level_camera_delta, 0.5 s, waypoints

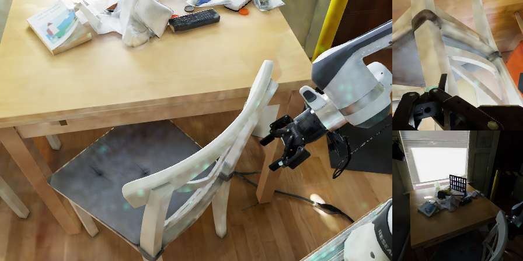R 185 757 529, -71 68 -19, 12 -16 -98, 88. Camera 651, 0 77 63, 100 0 0

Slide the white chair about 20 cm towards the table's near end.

R427532548530488539500
